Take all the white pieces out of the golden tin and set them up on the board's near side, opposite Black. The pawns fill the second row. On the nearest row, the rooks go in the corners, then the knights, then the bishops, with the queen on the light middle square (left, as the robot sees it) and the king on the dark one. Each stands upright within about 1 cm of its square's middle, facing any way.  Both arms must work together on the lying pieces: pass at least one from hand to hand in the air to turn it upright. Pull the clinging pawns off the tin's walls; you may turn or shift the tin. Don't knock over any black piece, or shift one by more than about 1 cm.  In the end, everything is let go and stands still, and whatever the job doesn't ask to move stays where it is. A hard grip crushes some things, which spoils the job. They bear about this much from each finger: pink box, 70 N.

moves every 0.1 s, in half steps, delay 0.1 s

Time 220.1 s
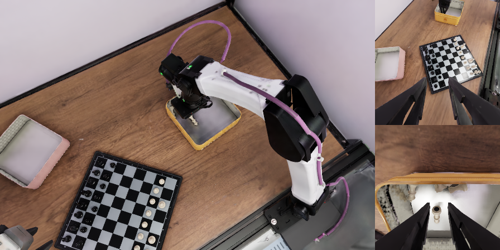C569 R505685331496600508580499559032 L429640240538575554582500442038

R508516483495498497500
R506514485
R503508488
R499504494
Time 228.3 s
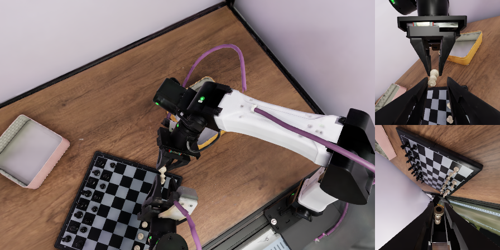C569 R487654278453571448587548487018 L490651272498532595585550485033

L502482511506500499500
L500484510506500499500
L502484511
L500486508
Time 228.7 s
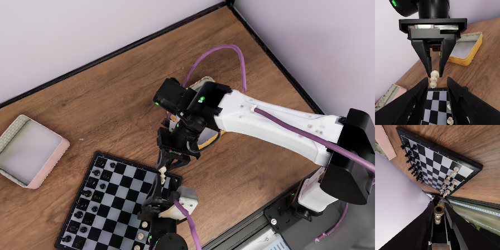C569 R487654278453571448587548487018 L490650272498531595585550485033

L501488506
L499492504
hold
hold
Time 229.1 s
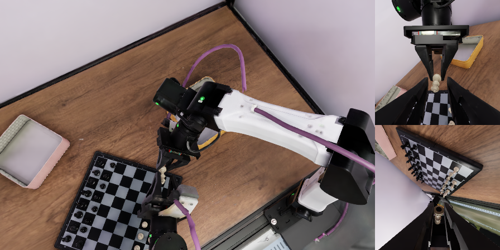C569 R487654278453571448587548487018 L490648273498529596586550486033

hold
hold
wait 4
L500502498500500500474
L500502498500500500474
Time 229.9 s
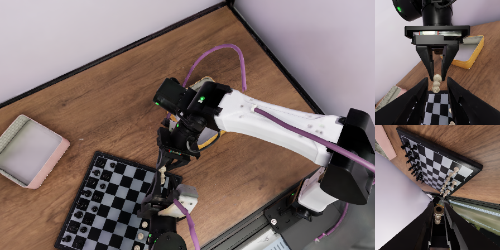C569 R487654278452571449587548487018 L490648273498529596586550487029

L500502498500500500484
L502504499
L502504499
L500504498
R498498500500500500515 L500502498498500500504
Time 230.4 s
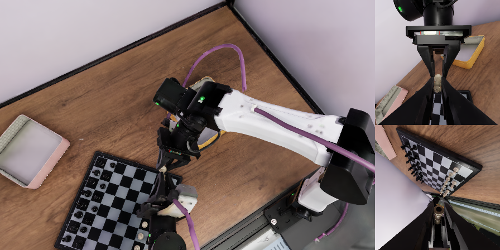C569 R487654278453572449587548488018 L490648274498529596586550487012

R498498500500500500515
R498498500500500500512
hold
hold
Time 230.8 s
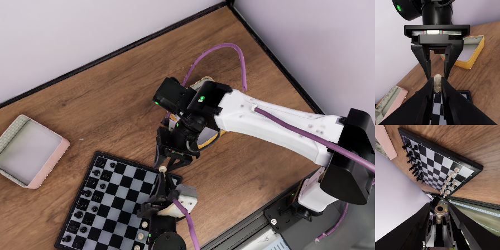C569 R486654278452572449586549488031 L490648273498529596586550487012

hold
R512488509 L499502485496498501500
R522476520 L498498473494498499500
R535472543505508495500 L493504459481498493500
R547476564509516490500 L491508449470496489500
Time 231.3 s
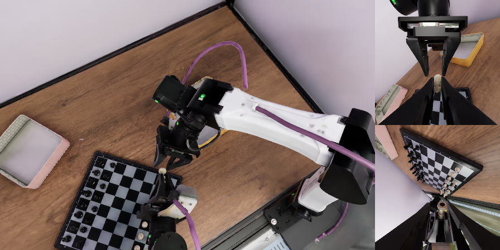C569 R487652279452572450586550488031 L490649272498532595585550485012

R552496576516526483500 L487522443456494488500
R551510582522532478500 L489534442448494486500
R547518581526536477500 L490548436442496486500
R546518585528540476500 L485556431437496487500
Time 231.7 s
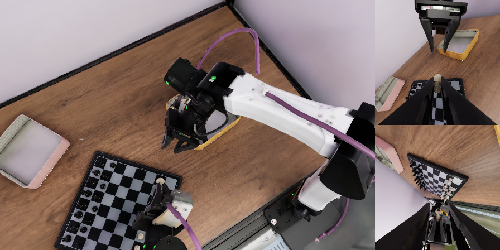C569 R492653291451578460587545481031 L488649266499546589589541480012

R545520591530542476500 L484556428435496487500
R546524593532544477500 L480550428438494485500
R546528595532546477500 L478546427438492483500
R548528595532546477500 L478544427438492483500
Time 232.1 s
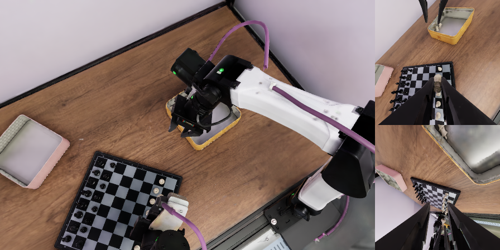C569 R496656304455587479587538470031 L488655258502569573592527471011

R545526599532548477500 L480540426438494483500
R546526601534548477500 L482538426438494483500
R546530601532548477500 L484548426440496486500
R548536602533550475500 L486558429442496486500
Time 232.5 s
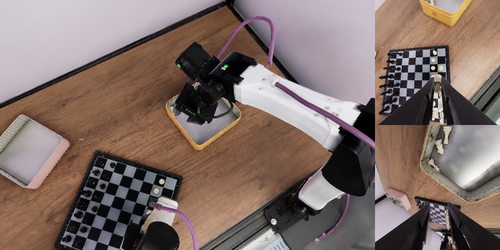C569 R501659317461592500584535459031 L485659250506585552595512470011

R549542598529548474500 L493566443455498491500
R546546591526546475500 L497562460471500493500
R542540576523538479500 L500556473482500496500
R535536562520532484500 L495556478488500499500
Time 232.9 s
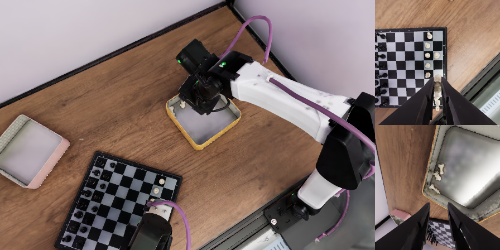C569 R505664330472594518578533447031 L484666244509593536595502470011

R528534548515524487500 L497550487492500500500
R526536537513520489500 L497544493
R528540529509516490500 L497540495
R528536523509516490500 L497536495
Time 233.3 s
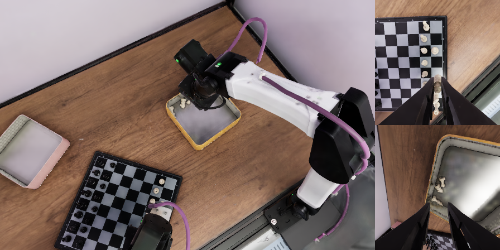C569 R507668336478594527575534443031 L484671242510594533595501470011

R526530519506514491500 L495530495
R523522516506512493500 L495530495
R522518509504508493500 L496532493
R521518507502508492500 L494536492
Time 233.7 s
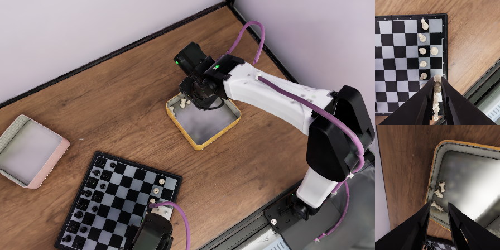C569 R507670338480593530573534441031 L484674243510594533595500470011

R521516505502506492500 L494532490
R521516505502506492500 L494526490
R521514505501506494500 L494518492
R520512503501506494500 L494518490
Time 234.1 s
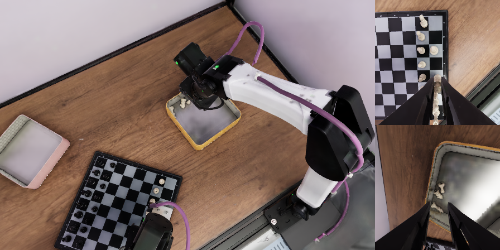C569 R508671338481593530573534441031 L484676243510594533595500470011

R514508501501504496500 L494518490
R506502501 L493518488
L492516490
L496510493
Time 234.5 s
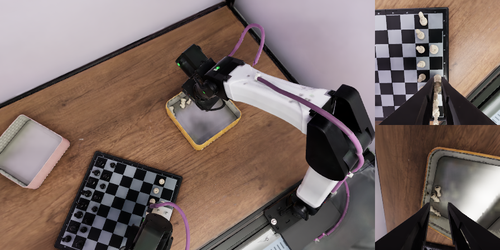C569 R510672339484594531572532439031 L483678242510594532595500470011

L499504498
hold
hold
hold
R496508499500502500500 L500500500500500500514
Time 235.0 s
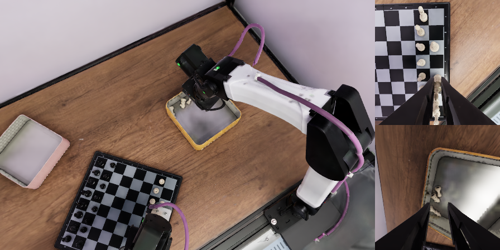C569 R510672339484594531572532439031 L483678242510594532595500470011

R490518500500506500500 L500500500500500500514
R487530503500508500500 L499480498500500500512
R484542507500508500500 L499460496
R486546507 L499436498504502499500
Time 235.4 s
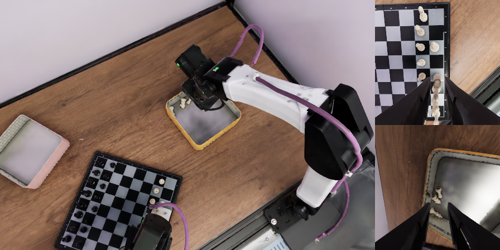C569 R510674340485593532570533437031 L483678241509595531595500470024

R484544507 L501410506511504498500
R484536507 L502410525526510496500
R484530507 L500422535536516496500
R487524503 L496440542542522497500
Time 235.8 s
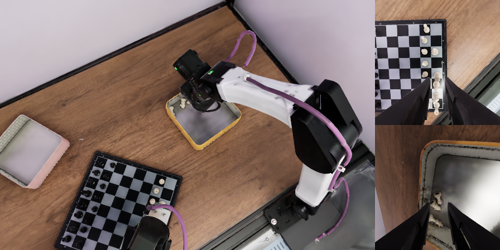C569 R509680341485594532569533435031 L483669243512592537595500469025

R489522502 L498444553548526499500
R490518500 L501448556551528500500
R490518500 L506446561554530498500
R492520498 L510440562556530497500
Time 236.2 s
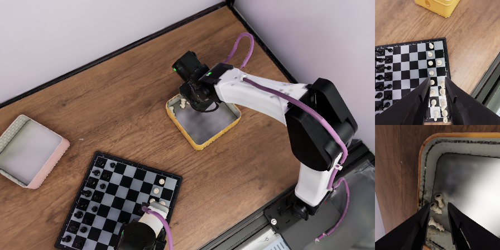C569 R508682342485593532569533435031 L482663248517584552592505461025

R492520498 L512434564559530495500
R492520498 L514430565561530494500
R492520498 L514428565563532494500
R494520499 L516426565563532494500
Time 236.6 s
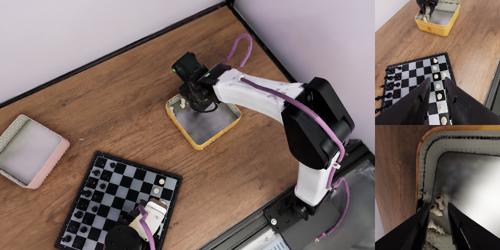C569 R508683343485593533568534435031 L481659255525570566587513453025

R494520499 L516422561563532494500
R496518499 L520430548552526496500
R496514499 L519436541548524497500
R497512497 L518442537542522497500
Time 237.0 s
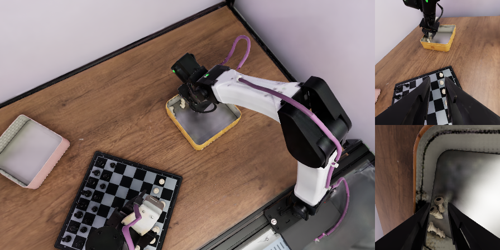C569 R507685343485593533568534435031 L482653262535554577583521448025

R497510497 L513448534539520499500
R497508497 L511452531535518498500
R499510496 L511454525533516500500
R499508496 L511456523531516499500
